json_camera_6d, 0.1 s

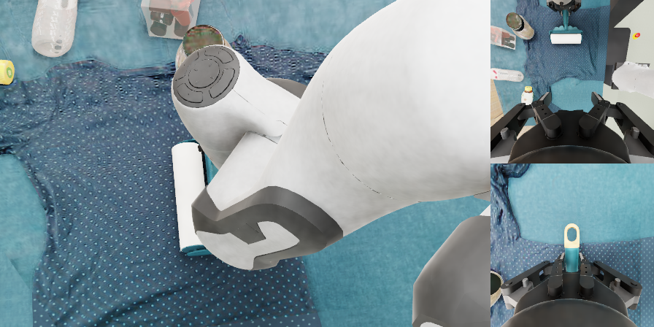R 33 30 858, 21 34 91, 11 92 -37, 27. L -277 -12 588, 2 38 92, 12 92 -38, 85. Camera 848, 0 -37 -93
{"right": {"position": [0.033, 0.030, 0.858], "rotation": [0.971, -0.180, -0.160, 0.109, 0.922, -0.372], "gripper": 0.027}, "left": {"position": [-0.277, -0.012, 0.588], "rotation": [0.993, -0.116, 0.024, 0.116, 0.917, -0.381], "gripper": 0.085}}

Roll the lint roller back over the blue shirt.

{"right": {"position": [0.089, 0.024, 0.859], "rotation": [0.962, -0.198, -0.187, 0.118, 0.922, -0.369], "gripper": 0.000}, "left": {"position": [-0.277, -0.012, 0.588], "rotation": [0.993, -0.116, 0.024, 0.116, 0.917, -0.381], "gripper": 0.085}}
